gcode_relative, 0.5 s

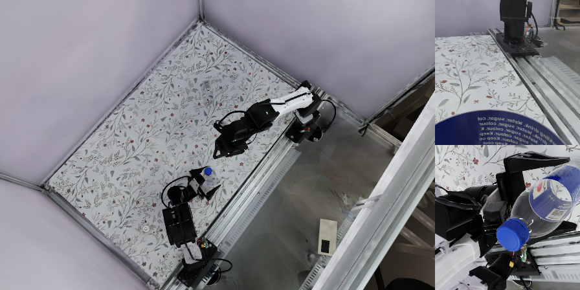R 160 32 320, 20 57 -80, -44 -68 -59, 54. L 167 90 107, -29 -96 -5, -96 28 4, 97. Camera -31 298 1497, 18 -23 -95, -79 -62 0

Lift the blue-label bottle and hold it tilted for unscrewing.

T1 G91 G1 X0.0 Y0.0 Z0.0 A0.0 B0.0 C0.0 S53.2
T2 G91 G1 X-0.1 Y-0.6 Z0.5 A-0.2 B0.3 C-0.1 S98.2
